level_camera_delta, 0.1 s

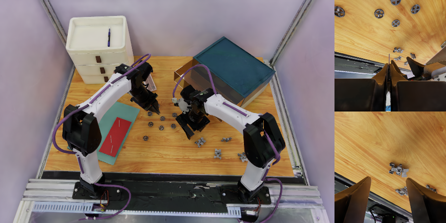R 109 877 406, -19 98 3, 76 13 64, 61. L -55 800 472, 30 95 3, 65 -23 72, 0. Camera 957, -1 86 51, 100 1 0

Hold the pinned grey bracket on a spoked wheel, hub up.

R521515485489503477501 L487524505494487521499
